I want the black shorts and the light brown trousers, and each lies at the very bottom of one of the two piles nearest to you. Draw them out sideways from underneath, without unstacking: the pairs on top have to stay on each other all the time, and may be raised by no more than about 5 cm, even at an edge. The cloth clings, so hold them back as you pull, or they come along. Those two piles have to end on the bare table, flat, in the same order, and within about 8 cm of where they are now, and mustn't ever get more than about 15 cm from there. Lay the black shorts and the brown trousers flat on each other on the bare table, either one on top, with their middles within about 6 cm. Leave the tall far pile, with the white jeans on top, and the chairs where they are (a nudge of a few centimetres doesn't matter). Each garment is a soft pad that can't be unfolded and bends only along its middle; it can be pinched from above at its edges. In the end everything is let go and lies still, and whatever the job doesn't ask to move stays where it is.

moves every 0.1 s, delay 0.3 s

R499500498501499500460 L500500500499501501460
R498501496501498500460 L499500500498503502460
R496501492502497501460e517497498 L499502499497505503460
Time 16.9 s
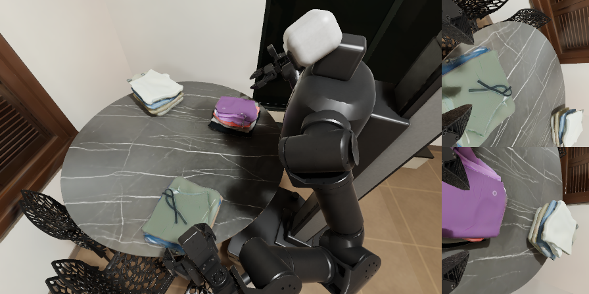C550 R538663508419559504506501600093e614656432 L467661296445558560574502567093e580644281

R495502488503496501469e522496497 L499503498496506503460e504489485
R496504483505493500484 L499505497494509504472e504485479
R493503479506491501492 L500506496491513506481
R490504475507490502500e522495489 L498506496489516508491
R488505472508489502500e528493491 L497506496488518510500
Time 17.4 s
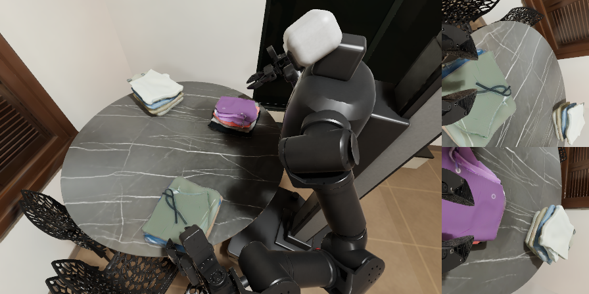C550 R536663505418558503501496600045e619655430 L465661296446557562579510560042e579643278

R489508466509486501500 L496507495487520512500
R486507463510485502500 L496509495486522512500e485486477
R484507460510484503500e526490495 L495509494485523513500e480486476
R483508458511483503500e531486502 L495510494484524513500
R485511456512482501500 L495511494485521512500
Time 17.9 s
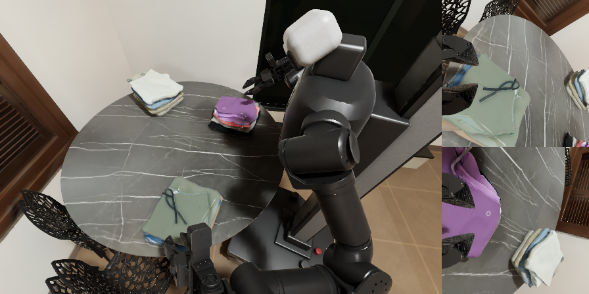C550 R530664491416555495481480596041e628653426 L463662294455561565589537528029e575638269

R484511456511482502500 L493508496487519511500
R483510457512483503500e519487514 L493507497489519511500
R484510458512483502500e520486521 L492507496489519511500
R486512455511482501500 L492508496489518511500
R484510457511482502500 L492507497489517511500
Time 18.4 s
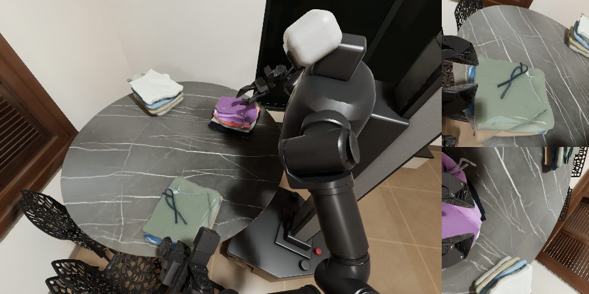C550 R521666471417552481456458580041e637649425 L461666292466569564580557481029e564633260

R483510458512483503500 L493507497488518512500
R482509459512483504500 L493507498488519512500
R482510458511482503500e491500520 L493507498489517511500
R482509459512482503500e487502522 L493507498490516510500
R482509458513483503500 L493506499492514509500
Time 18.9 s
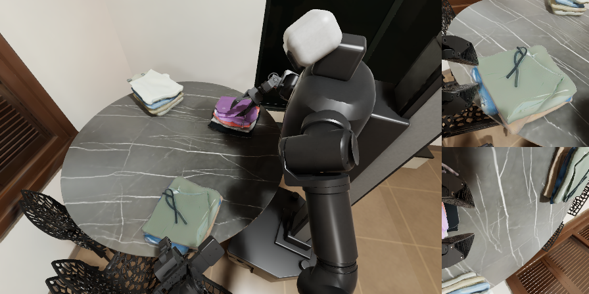C550 R512671448422553467437439549041e640646435 L458670290472577558551563441029e551629256

R482509458512483503500 L493506499493513508500
R482509458512482503500 L494507499494511507500
R482510459512482504500 L493506499495509506500
R482510459512482504500 L494506500495508506500e489498501
R482511459512483503500 L494506500495508506500e490498501
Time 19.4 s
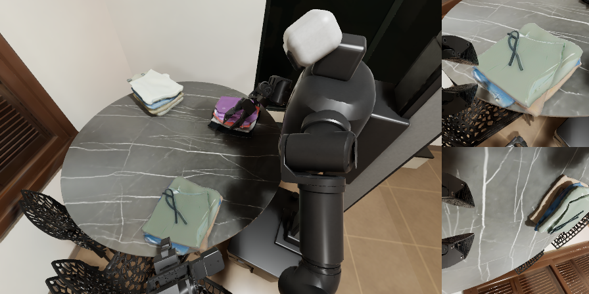C550 R504676429430558458431429517041e633647442 L456674289474581553526558423029e542628256

R482511460512483503500 L495506499495509506500
R482512459512482504500 L494505500496508506500
R482513459512483504500 L496505497494509506500
R482514459511484503500 L500508497493509505500
R483515460511484503500 L500508498494509505500
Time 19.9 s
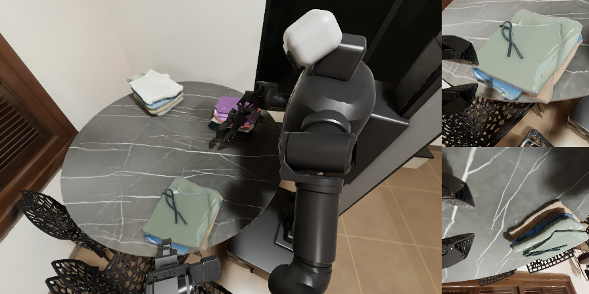C550 R496682409441564451436426480041e617650448 L454679289474583549508553416029e537627256

R483516461511483503500 L500509499494509505500
R484516463511484503500 L500508499494508504500
R484515466510486503500 L500507500495508504500e506488491
R486514469509487503500 L501508500496507503500e508483487
R488514473508488502500 L505510498495507502500
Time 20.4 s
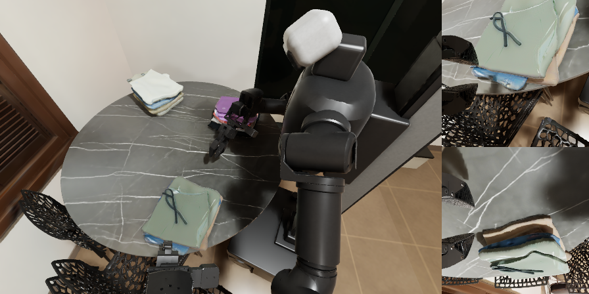C550 R488690390451571450451430448041e598652447 L452682287473585545490544411029e537623254

R490512477507490502500 L505510498496506502500
R491510480506492502500e475492502 L503507500497505502500e506483490
R494508484504494501500e480492505 L503506500497503501500e504480489
R496507490504495501500 L505506499497503500500
R497506494503496500500 L505505499
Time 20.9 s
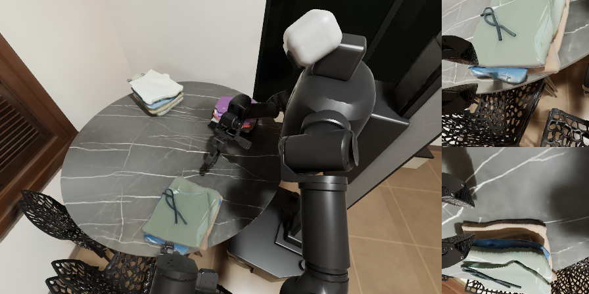C550 R481697375458577452467437429041e582651444 L451685288471586542477537410029e540618250

R498502493501497500500 L503503499
R499501496 L502503499e501490496
R500501498e498498504 L502502499e501490496
Re499498505 L503502498
L502501499
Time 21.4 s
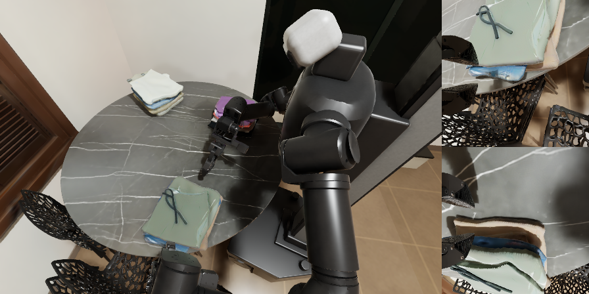C550 R480699373460578452472440425041e576649445 L452686288471586541475535410029e540614248

hold
hold
hold
R502505495500500500486 L503508500503502498500
R504509489500500500486 L505516501506503496500
R505515483500499500489 L508526499508503494500
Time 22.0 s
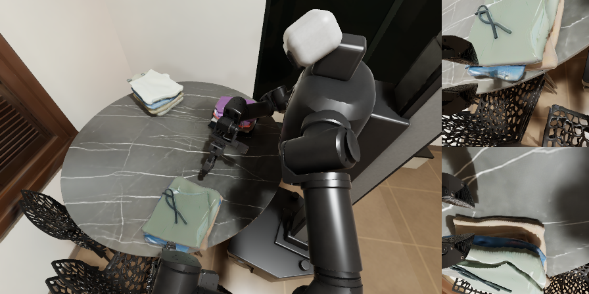C550 R480699372460578452472440425040e575648445 L452687287472587541475535410029e540611247

R505516480500499500495 L509530500510504492500
R502516483e495499497 L509528501508503492500
R500514485e492497500 L505523502506502494500
R499511490 L500514505505502497500
R499508492 L499512503503502498500e485494503
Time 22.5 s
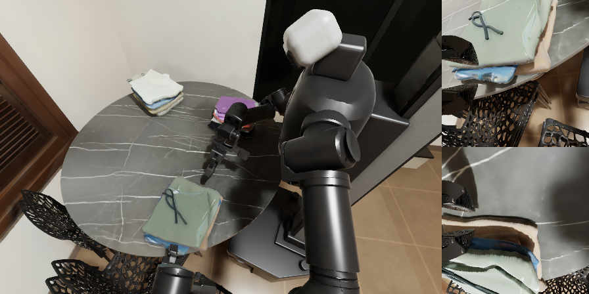C550 R481705366460578452472440425027e576649443 L455696289481582555473549417029e536609247

R499503495 L498505503e491495501
R500500494
R501499493 L498499501
R501499494 L498499501
R501499494 L498498501
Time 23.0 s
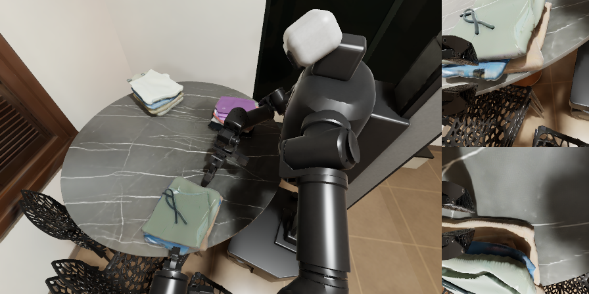C550 R480710364460579453472441424025e574649442 L456702290487579560474556421029e530607248

R501499494 L498498501
R501499494 L498499501
R501499494
R501499494
R501499494
R501499494
R500497497
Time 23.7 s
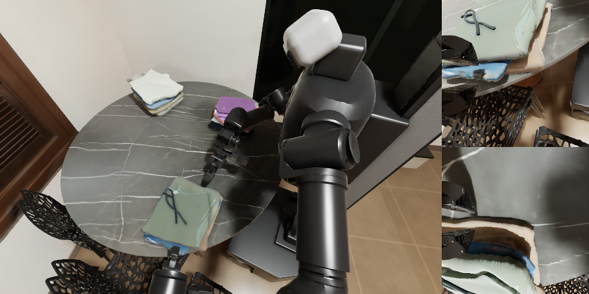C550 R480710364460579453472441424025e574649442 L455702290487579560474556421029e529607248

R500494500499498500500 L500501501
R499492499 L500502502
R497492499 L499503502500499500500
R496496495 L499503502
R496497491e492495503 L499503503500498500500
R496501491e491495503 L499503503
R498506494 L500503504
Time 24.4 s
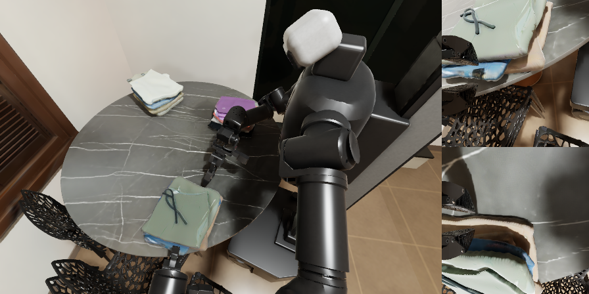C550 R481708364462579452473441424025e573648443 L455702291487579560474556421029e529607248

R499508496 L500502504
R499507496 L500502503
R501506497
R501504497e497498502
R501504498e498498502
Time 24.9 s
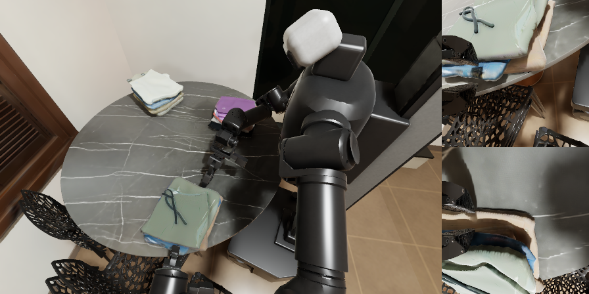C550 R479709361461578451473440425025e570647443 L455704292486579560475555421029e529608249

R501504498
R501504498
R501504498
R501504498
R501503498
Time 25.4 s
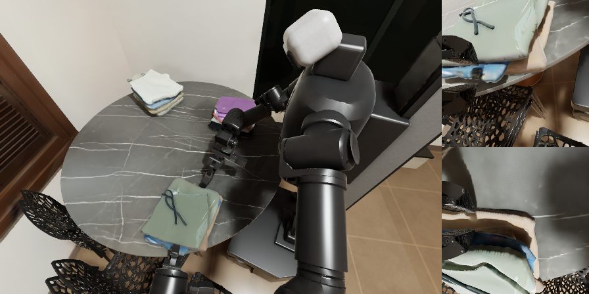C550 R479709361461578451473440425025e569646443 L455704292485579560475556421029e529609249

R501503498 L501501500
R501504498 L501503500
R501504498 L501504500
R501503498 L501503500
R501503498 L501503500
R501504498 L501503500
R501504498 L501504500
R501503498 L500504500
R501503498 L500504499
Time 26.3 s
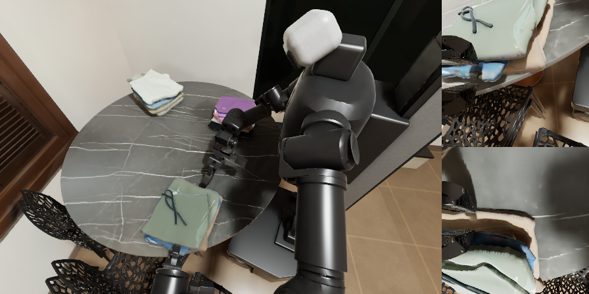C550 R479709361461578451473440425025e569646443 L455705292485579560475556421029e529609249

R501504498 L500504499
R501504498 L500504499
R501504498 L500500500
R501504498 L500500500
R501504498
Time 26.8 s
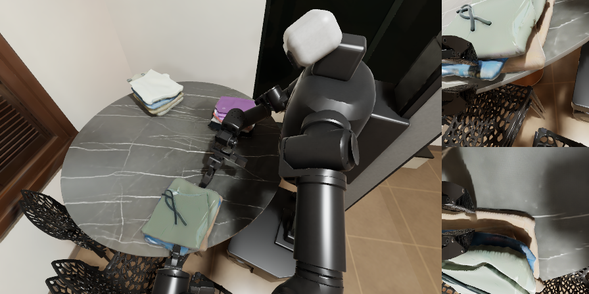C550 R479709360461578451473440425025e569646443 L455707292485579560475556421029e529610249

R502504498
R502504498
R502499499 L501498500
R502495500 L501496500
R502496500500500500475 L501497500500501500472
R500498500500501500475 L503500499500501499472
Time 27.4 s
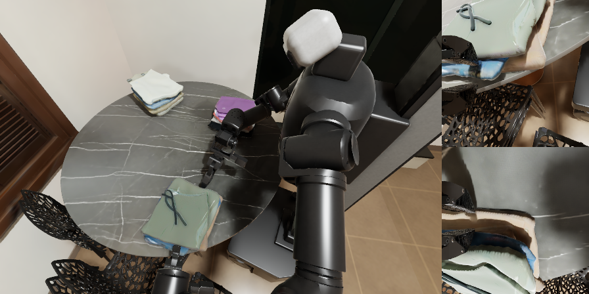C550 R479709360461578451473440425025e569646443 L455707292485579560475556421029e529610249

R500500501500501500483 L503502498500500499480
R502501501500500500495 L503503498500500499491
R503502500 L503503498500500499491
R502502500 L503503498499500499491
R502502500 L503502498
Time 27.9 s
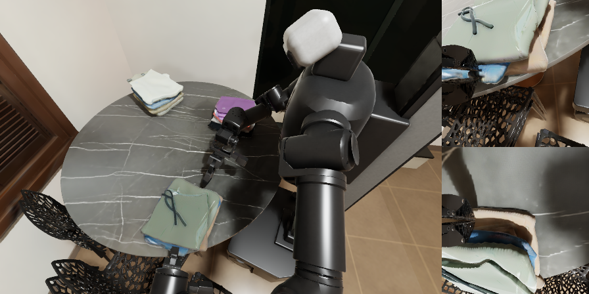C550 R479707361460578452473440425000e570646444 L454705293485578561474556421010e528609249

R502502500 L503502498
R502502500 L503502498
R502502500 L503502498
R502502500 L503502498
R502502500 L502502498
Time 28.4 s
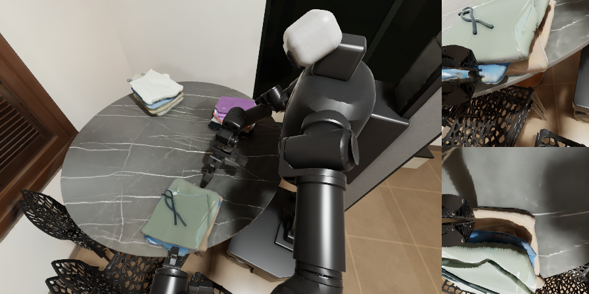C550 R479707361460578452473440425000e570646444 L454705293485578561475556421010e528609249

R502502500 L502502499
R502502500 L502502499
R501501500 L502502499
R501502500 L502502499
R502502500 L502502499
R503499502501500499524 L502502499
R504497503501501499524 L502502499
R501495502500501500520 L502502499
R499494500499500501508 L502502499
R496498499e496496505 L502502499
R495501498e494495504 L502502499
R495503497 L502502499
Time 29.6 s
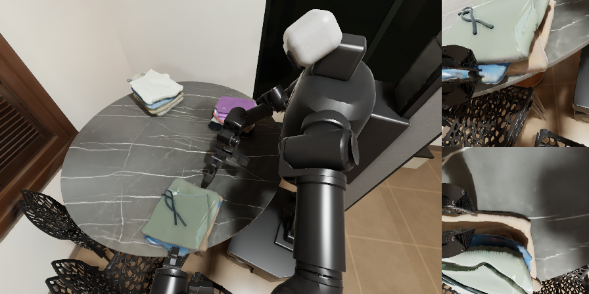C550 R481707362462579453472442424022e571647445 L454705293485578561475556421010e528609249

R495503497 L502502499
R495501498500501500476 L502502499
R497500499500500500476 L502502499
R498501501500500500483 L502502499
R500501502500501500491 L502502499
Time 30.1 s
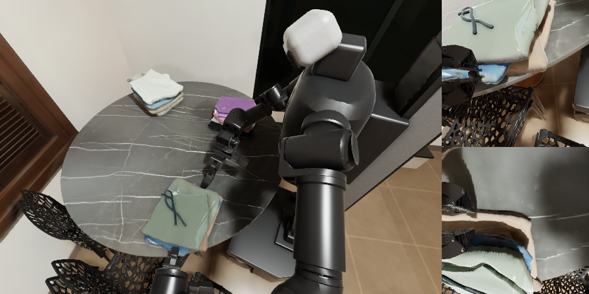C550 R480708360461579452473440424021e570646445 L454705293485578561475556421010e528609249

R500500500500500500504 L502501499
R500500500500500500506 L502501499
R500499501500500500506 L502502499
R500498501500500500505 L502502499
L502502499
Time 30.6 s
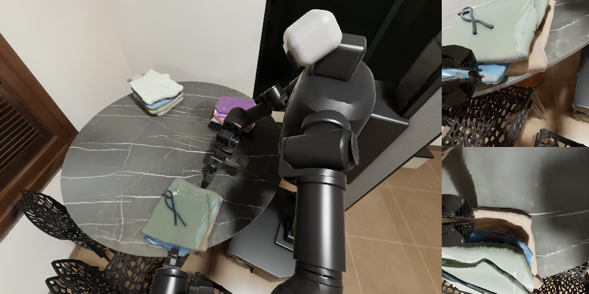C550 R480707360461579452473440424000e570646445 L454705293486578561475556421010e528609249

L502502499
R498497500 L502502499
R498497499 L502501499
R498497499 L502501499
R498498500 L502502499
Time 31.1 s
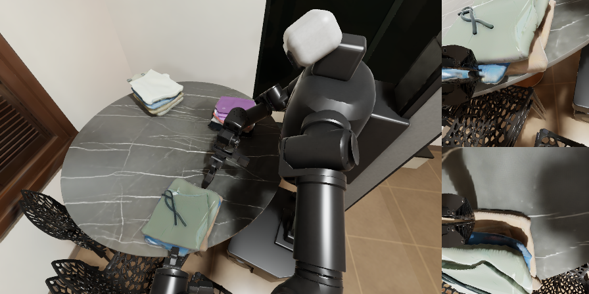C550 R481707361461579452473441424002e570646446 L454705293486578560475556421010e528609249

R498498500 L502502499
R498498500 L502502499
L502502499
L502502499
L502502499
